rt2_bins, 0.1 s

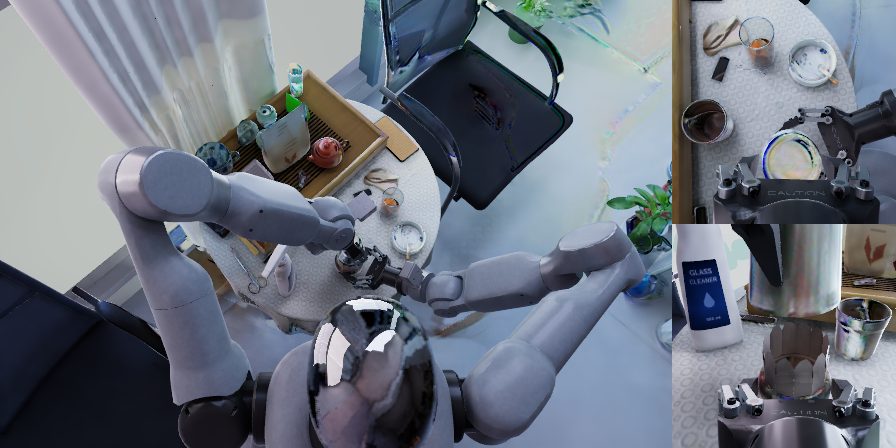R 365 -11 34, 44 75 -50, 87 -50 0, 75. L 360 -16 165, 15 -19 -97, -78 -62 0, 70. Camera -10 46 1311, 35 -2 -94, -1 -100 2

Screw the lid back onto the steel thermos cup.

0 128 128 128 128 128 128 108 128 128 127 128 129 128 129
